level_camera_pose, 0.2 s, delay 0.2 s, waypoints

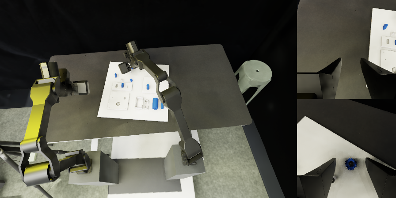R -103 829 676, -28 81 52, 88 0 48, 49. L -359 683 419, -5 82 57, 100 0 8, 32. Camera 865, 0 88 47, 100 0 0
R474707419472581552588500548049 L410671355495582557600500508032

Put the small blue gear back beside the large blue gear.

R474708419472581551588500548044 L410671355495583556600500508032
